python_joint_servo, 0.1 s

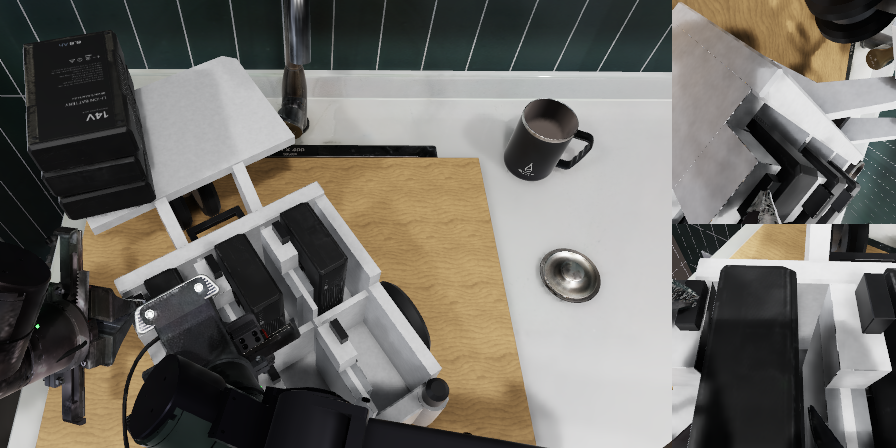R joints 74 93 81 -35 35 29, 212 89 181, 69 40 -61, 51 -86 2, 45. L joints -39 58 73 -60 -6 -114, 234 149 218, 58 -36 -73, 77 -6 64, 0. Camera 7 -26 753, 51 -5 -86, -3 -100 4
right.servo_j([1.285, 1.619, 1.421, -0.610, 0.614, 0.505])
right.gripper.move(0.045)
left.servo_j([-0.683, 1.021, 1.266, -1.048, -0.101, -1.984])
left.gripper.move(0.000)

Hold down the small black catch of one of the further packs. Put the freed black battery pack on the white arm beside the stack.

right.servo_j([1.286, 1.617, 1.422, -0.606, 0.612, 0.505])
right.gripper.move(0.000)
left.servo_j([-0.687, 1.037, 1.260, -1.063, -0.105, -1.985])
